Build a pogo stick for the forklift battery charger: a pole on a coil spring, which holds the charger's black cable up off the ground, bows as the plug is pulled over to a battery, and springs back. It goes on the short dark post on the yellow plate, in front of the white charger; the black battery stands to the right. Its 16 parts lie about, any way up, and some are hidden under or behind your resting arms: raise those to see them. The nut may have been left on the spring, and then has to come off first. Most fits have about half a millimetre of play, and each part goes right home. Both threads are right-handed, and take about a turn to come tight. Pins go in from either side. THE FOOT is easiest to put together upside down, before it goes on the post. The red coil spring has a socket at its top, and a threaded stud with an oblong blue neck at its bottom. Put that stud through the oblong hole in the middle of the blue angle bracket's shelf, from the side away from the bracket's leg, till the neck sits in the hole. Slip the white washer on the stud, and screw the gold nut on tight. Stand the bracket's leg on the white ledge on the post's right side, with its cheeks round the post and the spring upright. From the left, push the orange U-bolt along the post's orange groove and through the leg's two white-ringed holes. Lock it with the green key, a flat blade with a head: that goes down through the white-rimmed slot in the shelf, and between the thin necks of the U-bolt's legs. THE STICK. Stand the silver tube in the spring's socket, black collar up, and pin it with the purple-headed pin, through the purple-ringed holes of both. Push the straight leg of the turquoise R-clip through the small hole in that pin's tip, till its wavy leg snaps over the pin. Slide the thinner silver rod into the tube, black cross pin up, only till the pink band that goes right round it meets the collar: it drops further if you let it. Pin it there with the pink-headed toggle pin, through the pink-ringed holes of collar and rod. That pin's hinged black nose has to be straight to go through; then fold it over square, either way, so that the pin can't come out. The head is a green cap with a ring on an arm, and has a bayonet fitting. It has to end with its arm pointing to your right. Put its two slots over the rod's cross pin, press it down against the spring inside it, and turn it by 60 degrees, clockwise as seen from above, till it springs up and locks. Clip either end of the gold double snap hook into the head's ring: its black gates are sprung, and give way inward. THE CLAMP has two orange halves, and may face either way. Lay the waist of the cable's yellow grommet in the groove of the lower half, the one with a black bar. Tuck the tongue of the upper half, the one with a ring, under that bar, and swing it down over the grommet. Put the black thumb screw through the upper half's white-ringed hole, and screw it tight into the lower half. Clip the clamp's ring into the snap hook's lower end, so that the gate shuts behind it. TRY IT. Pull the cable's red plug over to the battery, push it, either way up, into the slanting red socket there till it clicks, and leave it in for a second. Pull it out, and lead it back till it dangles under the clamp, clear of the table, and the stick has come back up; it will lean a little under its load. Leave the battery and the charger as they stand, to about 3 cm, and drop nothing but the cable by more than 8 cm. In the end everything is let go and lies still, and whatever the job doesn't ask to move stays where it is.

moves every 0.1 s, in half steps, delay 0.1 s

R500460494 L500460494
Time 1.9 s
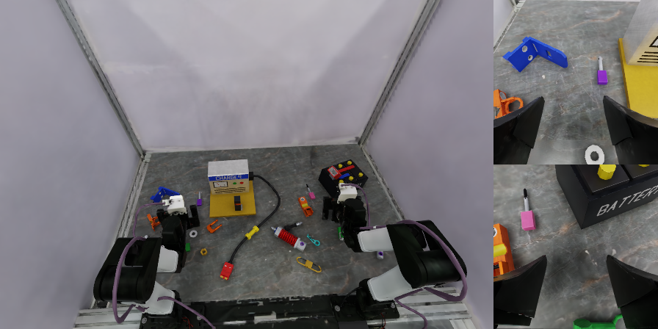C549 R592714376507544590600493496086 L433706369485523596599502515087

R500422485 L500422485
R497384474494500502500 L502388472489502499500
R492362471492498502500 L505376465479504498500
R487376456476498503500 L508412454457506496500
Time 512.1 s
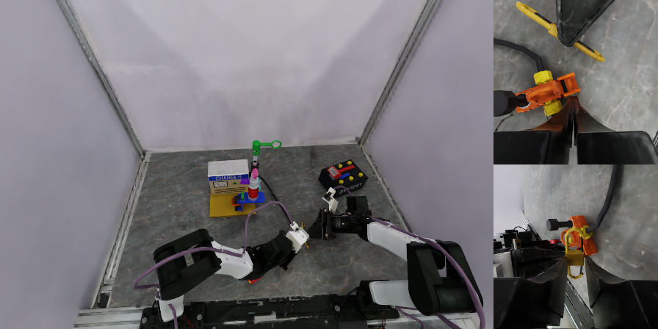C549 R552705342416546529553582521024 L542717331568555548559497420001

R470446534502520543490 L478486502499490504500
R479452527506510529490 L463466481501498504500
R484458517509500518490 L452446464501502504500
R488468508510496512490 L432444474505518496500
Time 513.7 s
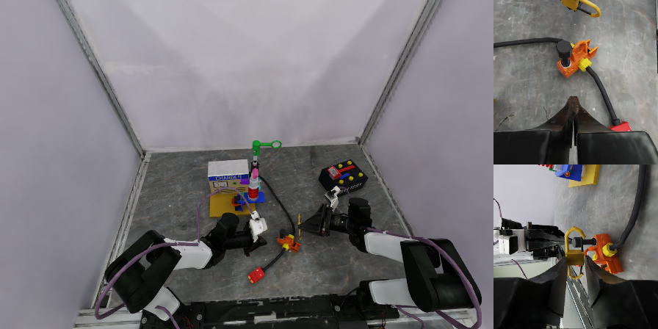C549 R548698346412528539536592516024 L517708336590538523527495404001

L477506494505520496500
L476510495503518497500
L477514492501516498500
L485516490498512501500
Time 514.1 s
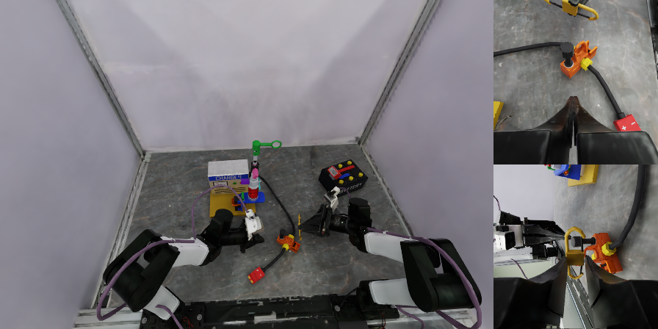C549 R548698346412529538537592515024 L514706337593533518520498402001

L490518486498510501500
L492516488497508503500
L491518490497504503500
L490518493
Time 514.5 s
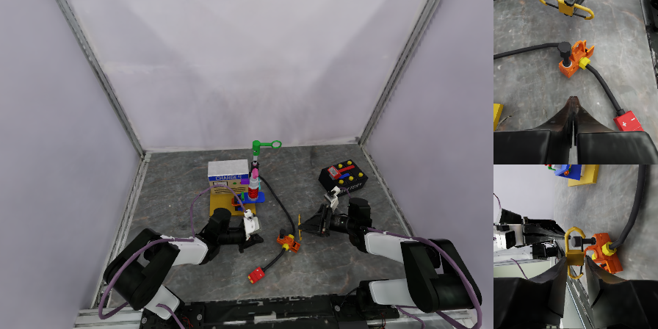C549 R548698346412529538537592516024 L514705337594532515516499401001

L490518493495502504500
L492516494
L494512493
L496508495
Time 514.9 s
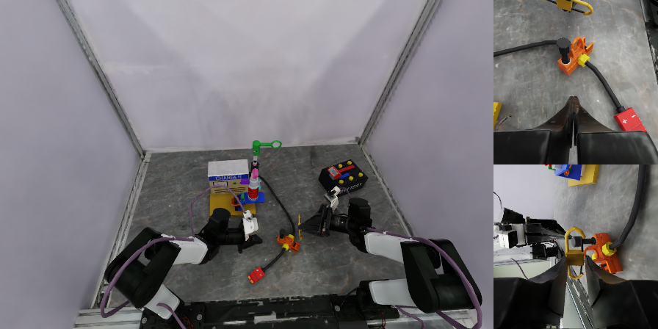C549 R548698346412529538537592516024 L513707336594532513515499401001

L497504497
L499502498
hold
hold
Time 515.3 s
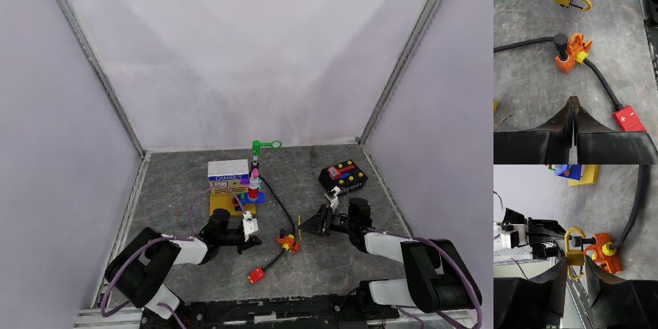C549 R548698346412529538537592516024 L512708336593533513514497401001

hold
R485504500494512502490
R473506500490522503490
R470508496490524503490
R471506502491526505490
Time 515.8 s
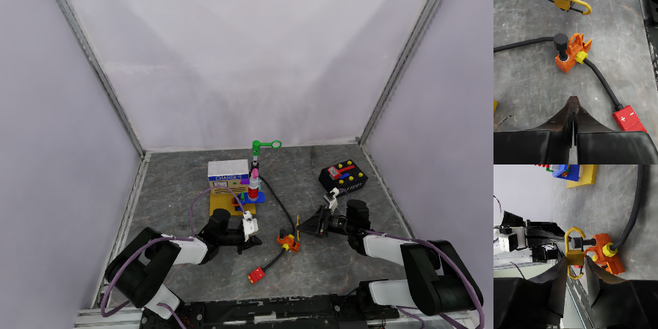C549 R545699345414530541538592512024 L512708336593534513514497401001

R481502514493528504490
R482502516493526504490
R487502512493522504490
R489502513495518506490
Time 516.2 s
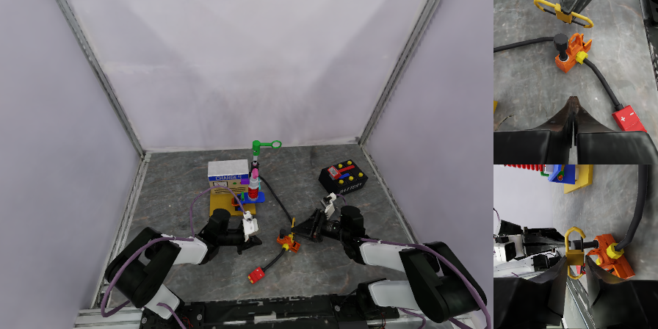C549 R542701345418532547539592505024 L512708336593534513514497401001

R489504512497516505490
R486508510497514503490
R487512506495512504490
R495510506495510504490
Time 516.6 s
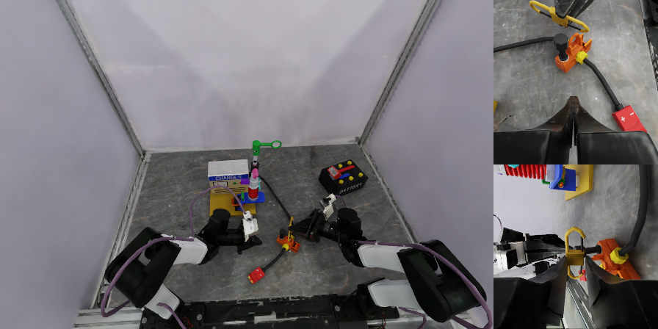C549 R539701346420531552538592503024 L512708336593534513514497401001

R499508504495508504490
R501506502497506503490
R500506500
R499508498
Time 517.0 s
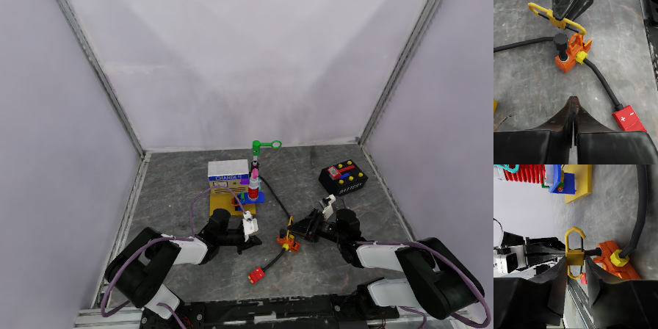C549 R539701347422531554537593501024 L512708336593534513514497401001

R499508498
hold
hold
hold
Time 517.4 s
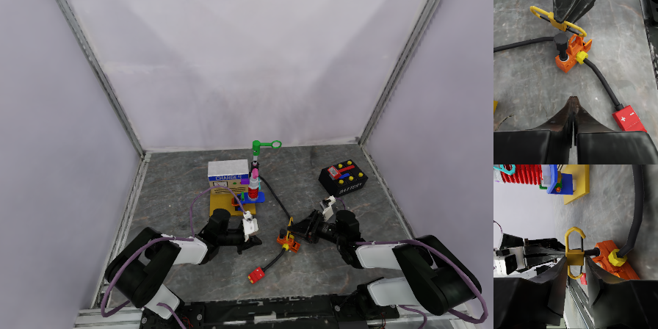C549 R539702346422531554537593499024 L512708336593534513514497401001

hold
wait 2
R501506496
R500508494
R500512494
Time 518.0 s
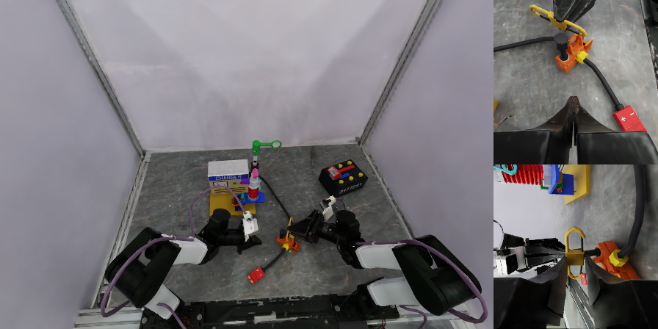C549 R539702346422531554537593499024 L512708336593534513515497401001

R501512498
R502510501
R505510503
R506508505
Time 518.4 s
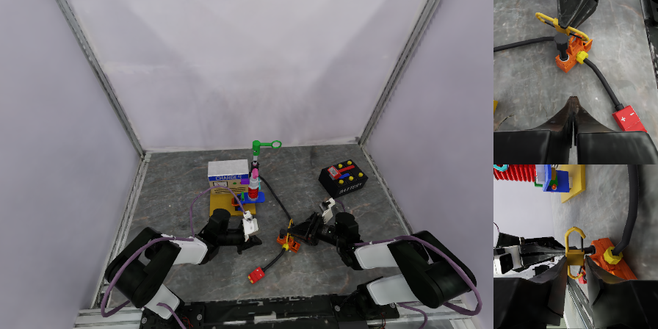C549 R539704345422532554537593498024 L512708336593534513515497401001

R507510502
R506512500
R508512500
R508510500
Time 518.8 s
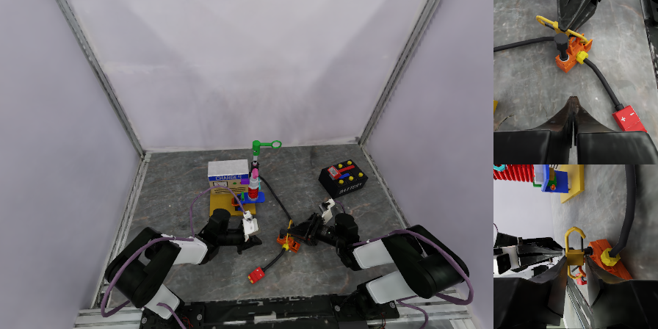C549 R539706345422531554537593499024 L512708336593534513515497401001

R508506500
R506502498
R506502498
R505504496
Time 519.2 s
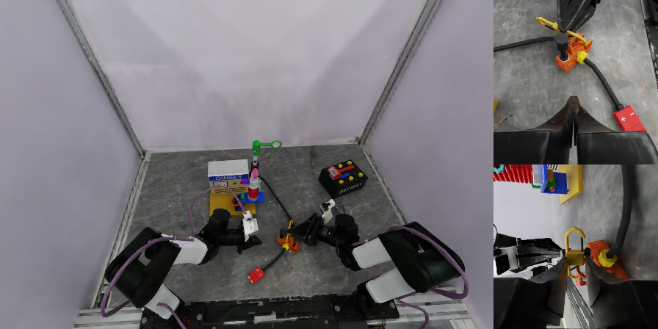C549 R540706346422531555536593499024 L512708336593534513515497401001

R505504496
R503504497
R503504497
R501504498
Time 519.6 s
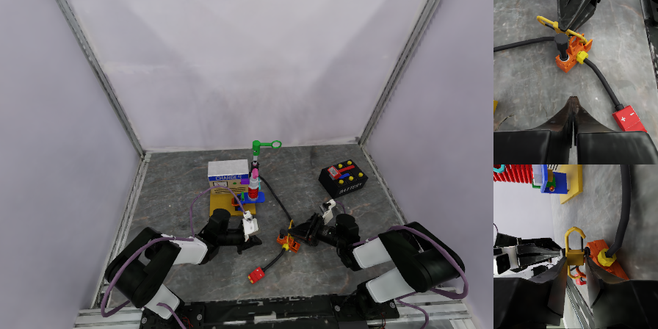C549 R540707346422531554536593499024 L512708336593534513515497401001

hold
hold
hold
hold
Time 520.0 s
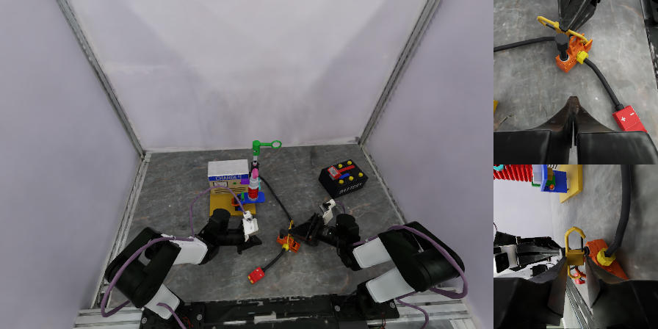C549 R540707345422531554536593500024 L512708336593534513515497401001

hold
R502502506
R503500510
R504500513
R505496517
R502494522
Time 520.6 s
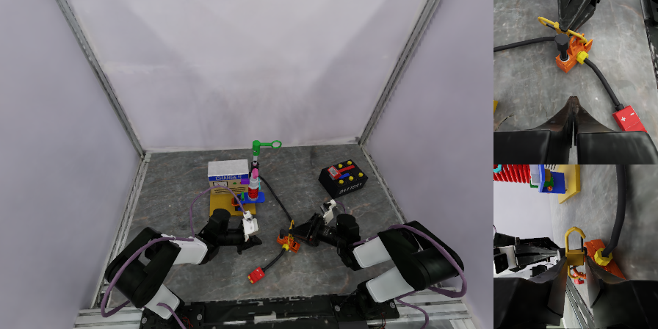C549 R541708346422532554537593499024 L512708336593534513515497401001

R501490525
R500486527
R500484529
R499486525
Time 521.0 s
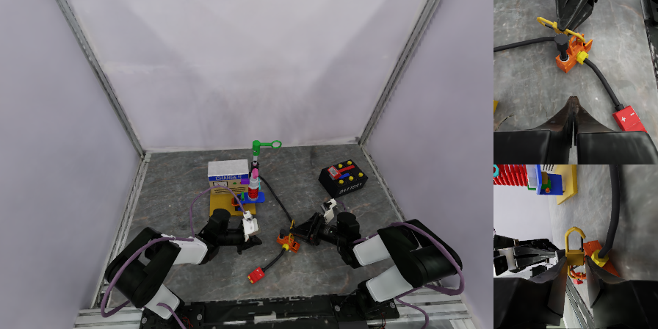C549 R542708347422533553537593497024 L512708336593534513515497401001

R496486522
R495486518
R495486518
R495486518
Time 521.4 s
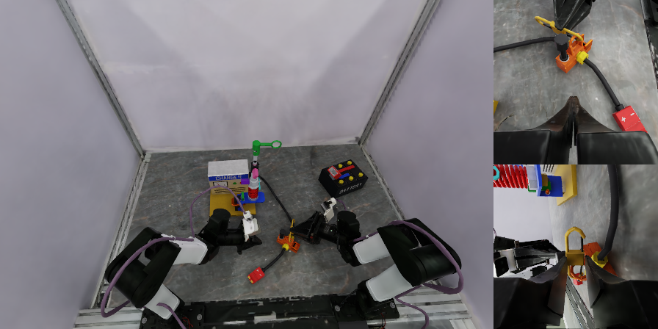C549 R542708348422533553537593497024 L512708336593534513515497401001

R495486518
R496486516
R497490511
R500494506
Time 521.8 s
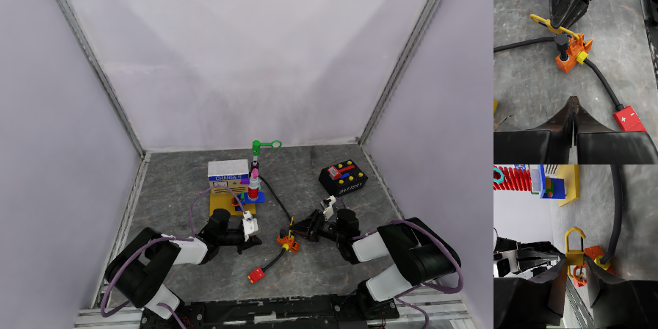C549 R542707350422532553537593499024 L512708336593534513515497401001

hold
hold
hold
hold
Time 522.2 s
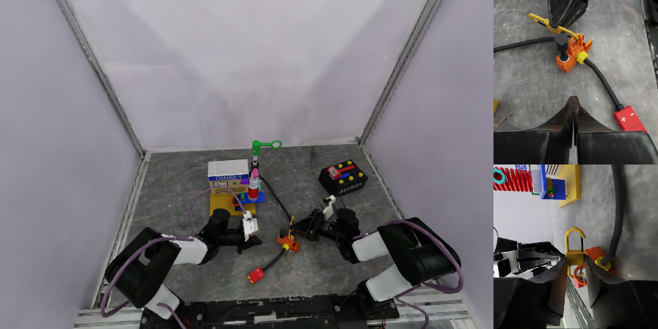C549 R542707350422532553537593499024 L512708336593534513515497401001

R501490502504500499490 L490472507504494499509
R501480502 L479444512505486496509
R498474501508500498490 L469424515505482494507
R498468501516498497490 L464422521501478496508
R496468501524496495490 L462438521496476499508
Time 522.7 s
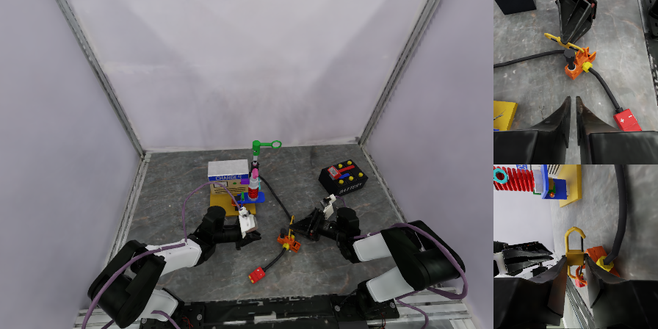C549 R542705350422532553537593500024 L510696338594527520519504402009

R494470502529496494490 L465446523490476501506
R494470500533496492490 L469438530492476500508
R494468500535496492490 L473426537495476497508
R491468498538496493490 L476426538495478497506
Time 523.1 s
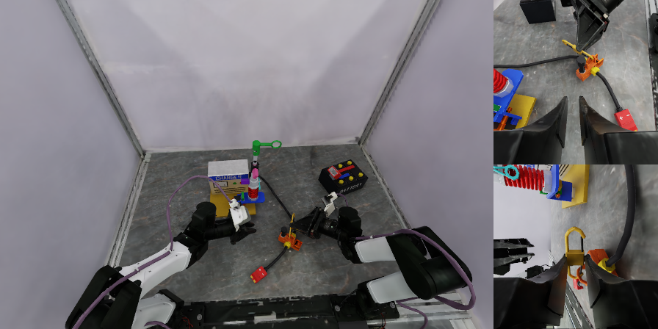C549 R542702350422529555540591510024 L506685341592524530530505405020

R491470496540494493490 L476428538495478497508
R491470496542494494490 L476430540494476495508
R492472494542494494490 L479430542494476495506
R493472492544494494490 L482426545496476493508
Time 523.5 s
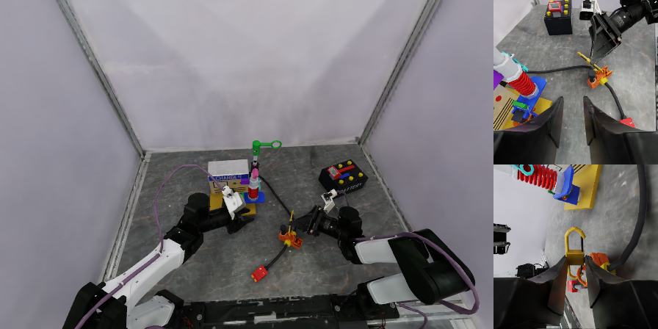C549 R541699351421523557543587525024 L503672346590519540539506408030

R493472490545494491490 L483422549498476492508
R493472490545496491490 L483422549498476492506
R491470490546496493490 L483420551498476492509
R493468492548496492490 L486420552499476490508
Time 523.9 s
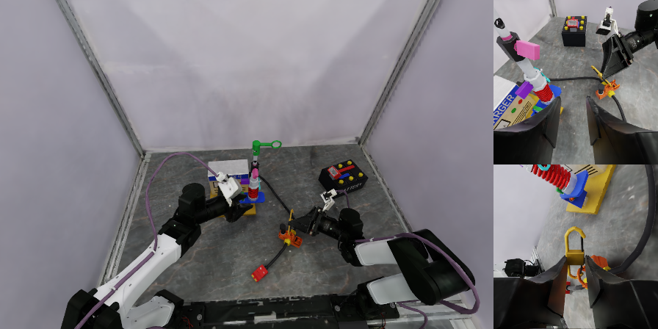C549 R540697351420517557546579540024 L501659352586514548548505413039

R493466492548496492490 L486422554499476490506
R494466493548496492490 L490428559497476488505
R493468492546494493490 L492432565495476489505
R493468492546494493490 L494434566495476489500
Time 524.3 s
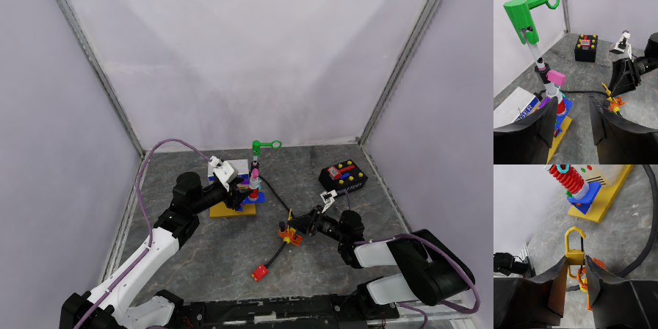C549 R539694351418510557547568556024 L500645358583506556556505417048

R493466492546494493490 L497434568497476488500
R493468490544492494490 L497432568499474488500
R490468488544492494490 L499434569499474488500
R487454491548488494490 L499458552497480490500
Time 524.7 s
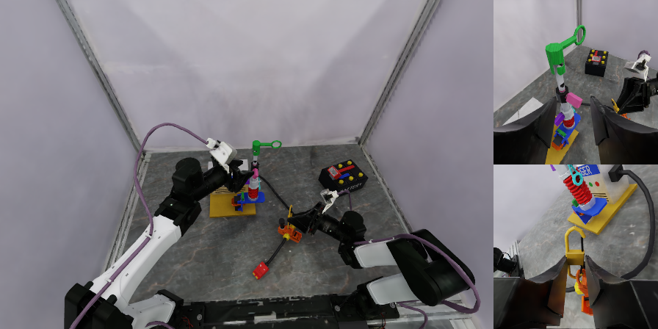C549 R538690352417503556548554569024 L500633367577500564564503423049

R484442494554486493490 L498482536496486495500
R480422504553484495490 L500502521493492498500
R477398513554482499490 L503504516496494499500
R481402514544484502490 L504504513
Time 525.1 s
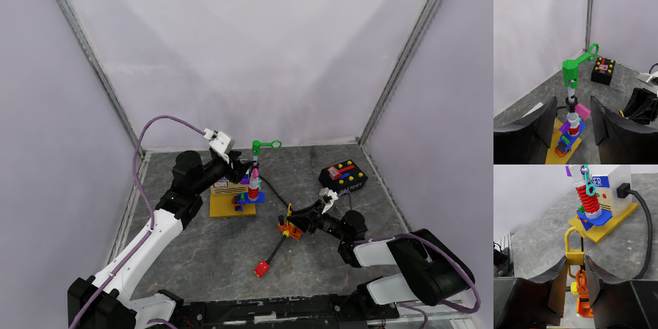C549 R537685353414496551546538580024 L499629371573497569569501427049

R483404513536484502490 L504504513
R485414513526484503490 L505504511
R489426513518488503490 L504500507
R490418517518488503490
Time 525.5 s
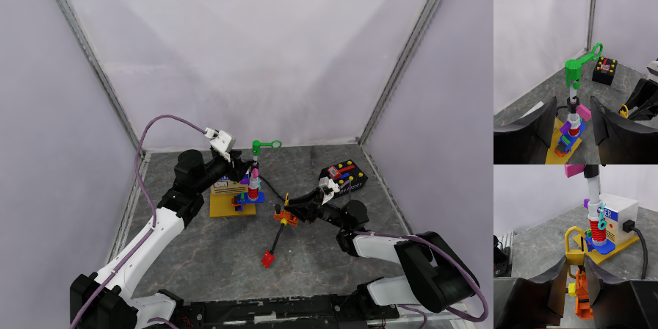C549 R533671356410487541537523590024 L500630372571498570570500429049

R489416518516488504490
R490422515514488504490
R490414517516488506490
R490416517514488504490
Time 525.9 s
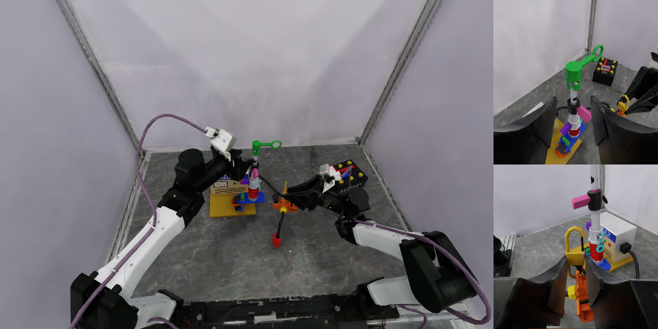C549 R532661359408483535532516593024 L500629373571498570570500429049

R490432515509488504490
R489428520507488504490
R488432522505486503490
R490442522501488504490
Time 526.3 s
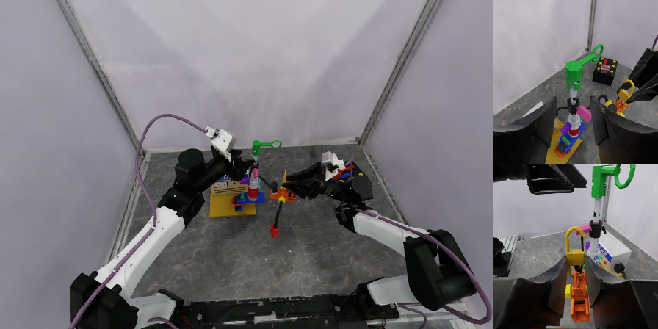C549 R530647362406478525525504597024 L500629373571498570570500429049

R486442525501490504490
R484452523499492504490
R482458524499494502490
R478468525497496503490
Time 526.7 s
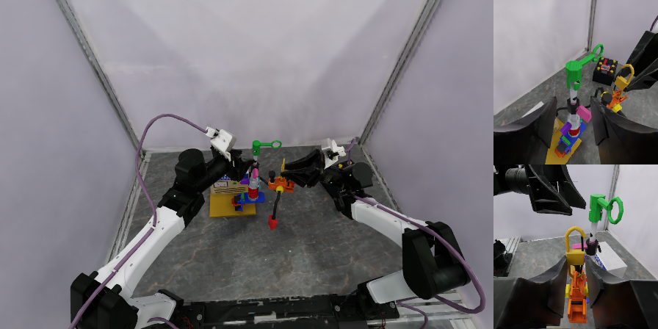C549 R528639365405476519520499598024 L500629373571498570570500429049

R476478519493498504490
R476486519492498502490
R481494514490500503490
R481492512492500502490
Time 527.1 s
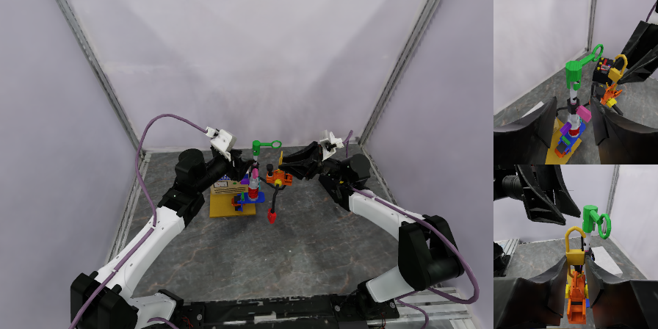C549 R526635370405476517518498598024 L500629373571498570570500429049

R480492510493500504490
R477490513495502504490
R475488514495502504490
R477488515495504504490
